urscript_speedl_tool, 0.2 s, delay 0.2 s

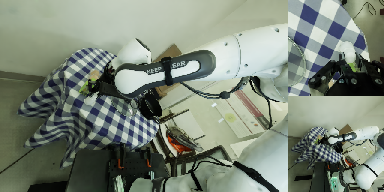R 59 398 369, 0 100 1, -91 0 -42, 29. Camera 461, 48 45 76, 68 -73 0

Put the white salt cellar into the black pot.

speedl(in_tool([0.001, -0.016, -0.128, 0.00, 0.00, 0.00]), a=5)
rq_move(255)
